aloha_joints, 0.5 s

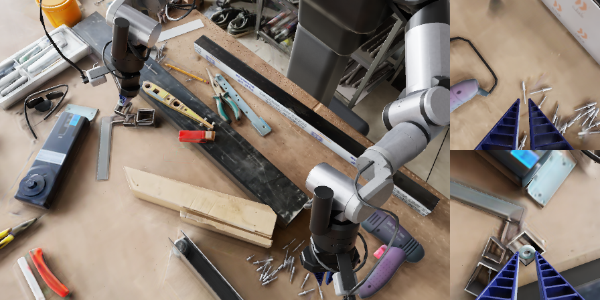R joints -79 -37 52 -44 -59 72 -50, 602 -249 44, 39 -11 -92, -26 -97 0, 25. L joints -60 55 -30 -52 41 79 31, 543 498 60, 30 40 -87, 80 -60 0, 15. Camera 788 435 959, -30 -34 -89, -75 66 -1
[-1.049, 0.959, -0.528, -0.914, 0.717, 1.372, 0.546, 0.14, -1.383, -0.643, 0.901, -0.767, -1.029, 1.261, -0.881, 0.25]

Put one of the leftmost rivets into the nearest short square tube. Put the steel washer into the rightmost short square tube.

[-1.103, 0.847, -0.570, -0.662, 0.644, 1.228, 0.527, 0.14, -1.377, -0.626, 0.907, -0.743, -1.019, 1.234, -0.891, 0.39]
